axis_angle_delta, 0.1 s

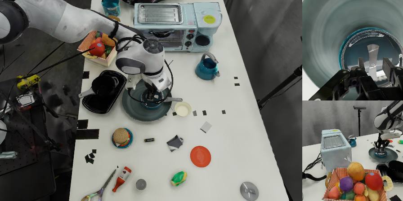R 701 -36 60, -2 -1 -100, 49 87 -1, 36. Camera 519 -478 935, 17 42 -89, 93 -37 1

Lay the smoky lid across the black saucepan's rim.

position: 0.1 0.0 -0.1; rotation: 0.36 -0.91 0.19 0.8; gripper: 3.6
